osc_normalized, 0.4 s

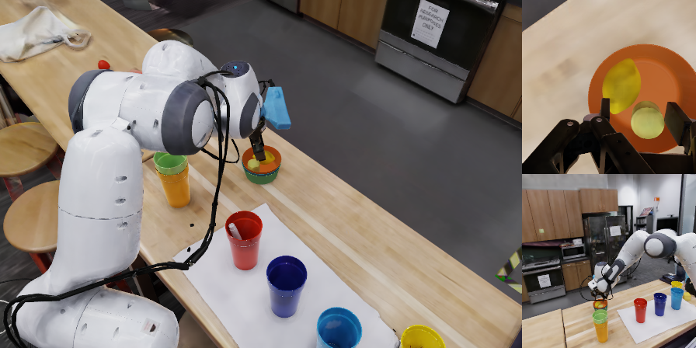R 667 201 97, 28 0 -96, -67 -72 -19, 57. Camera -75 -370 972, 55 42 -72, 61 -79 0

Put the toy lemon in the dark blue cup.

[0.033, -0.002, -0.112, 0.001, -0.004, 0.002, -0.27]
